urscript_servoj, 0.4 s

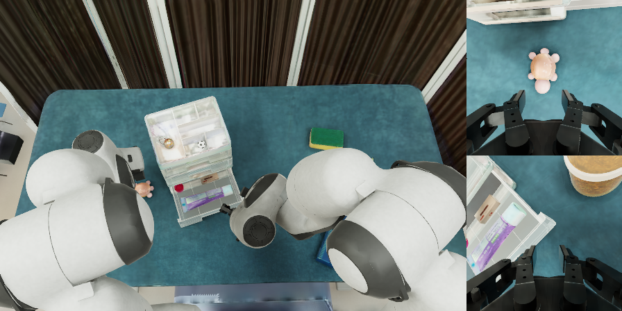R joints 31 16 6 -143 -110 171 126, 339 73 51, 40 15 -90, -37 -87 -31, 32. L joints 6 5 14 -153 -5 163 52, 416 412 91, 10 3 -99, -95 -30 -11, 50. Camera -15 56 1129, 46 3 -89, 2 -100 -2
servoj([0.5462, 0.2790, 0.1080, -2.4899, -1.9143, 2.9770, 2.1981]) # right
rq_move(159) # right
servoj([0.1118, 0.0792, 0.2484, -2.6649, -0.0860, 2.8465, 0.9122]) # left
rq_move(105) # left

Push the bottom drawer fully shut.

servoj([0.5462, 0.3998, 0.0794, -2.3189, -1.9855, 2.9644, 1.9946]) # right
rq_move(158) # right
rq_move(106) # left
